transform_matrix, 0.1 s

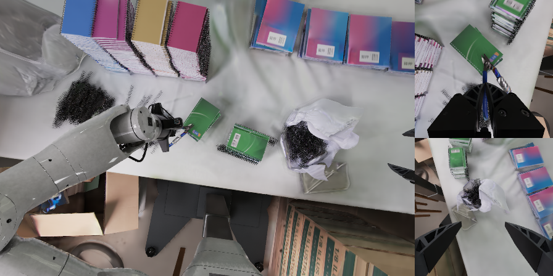R 398 -429 282, 11 33 -94, 94 -34 0, 90. L 383 211 120, 10 -25 -96, -95 -31 -1, 9. Camera 333 83 931, 4 1 -100, 14 -99 -1
right matrix: 0.318 0.941 0.114 0.398 0.883 -0.338 0.326 -0.429 0.346 -0.004 -0.938 0.282; gripper: 0.090
left matrix: 0.299 -0.949 0.097 0.383 -0.915 -0.314 -0.251 0.211 0.269 -0.014 -0.963 0.120; gripper: 0.009

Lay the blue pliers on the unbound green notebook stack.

left matrix: 0.332 -0.937 0.111 0.438 -0.895 -0.350 -0.278 0.156 0.299 -0.007 -0.954 0.118; gripper: 0.000
